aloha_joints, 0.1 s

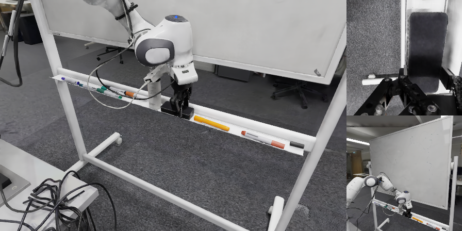R joints -25 38 -8 -106 20 150 42, 568 -359 21, 15 -1 -99, 99 0 15, 53. Camera -91 -676 479, 73 40 -55, 48 -88 0
[-0.436, 0.662, -0.137, -1.852, 0.345, 2.616, 0.741, 0.60]

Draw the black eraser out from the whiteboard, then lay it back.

[-0.463, 0.675, -0.110, -1.840, 0.377, 2.638, 0.714, 0.14]
